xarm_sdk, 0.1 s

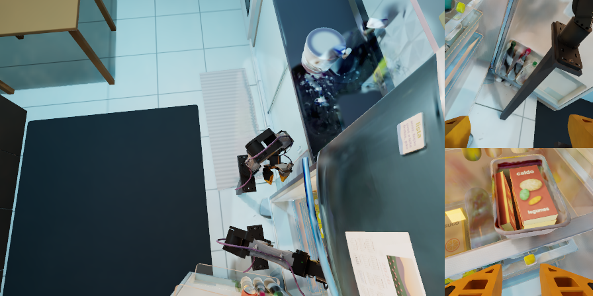R 287 -307 96, 79 -25 -56, -30 -96 0, 25. L 133 113 -2, -1 -90 -43, -91 -16 37, 70. Camera -166 -89 1248, 4 31 -95, 99 -11 0
right.set_servo_cartesian([286.9, -306.5, 96.2, -179.8, -56.3, -17.4])
right.set_gripper_position(225)
left.set_servo_cartesian([133.4, 113.5, -2.1, 139.2, -55.5, -44.5])
left.set_gripper_position(638)

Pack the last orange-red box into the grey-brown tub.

finish()
